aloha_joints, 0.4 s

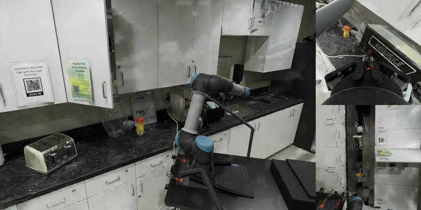R joints -300 -68 85 -92 -30 -137, 0 -692 365, 82 -32 -48, -10 -90 43, 18. Camera 41 1129 901, 22 -92 -32, -97 -23 0
[-5.238, -1.184, 1.481, -1.599, -0.527, -2.387, 0.21]

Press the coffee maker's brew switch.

[-5.238, -1.178, 1.477, -1.601, -0.529, -2.385, 0.21]
